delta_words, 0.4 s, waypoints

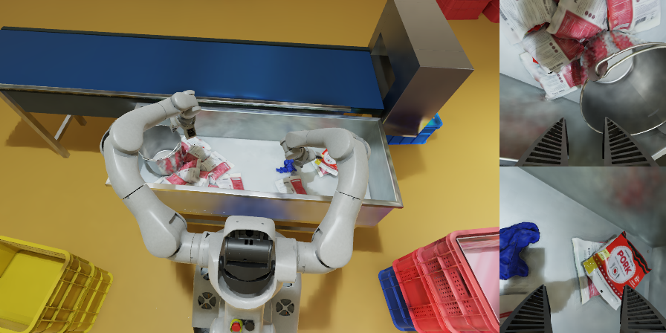R 334 1164 756, 47 82 32, 83 -53 16, 100. L -334 1020 850, -36 86 37, -86 -14 -50, 48. Camera 1285, 1 85 53, 100 -1 0

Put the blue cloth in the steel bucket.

R left 47 up 8 away 14 tipaway 6 cw 15 tipleft 15 open 1 L tipaway 0 open 2
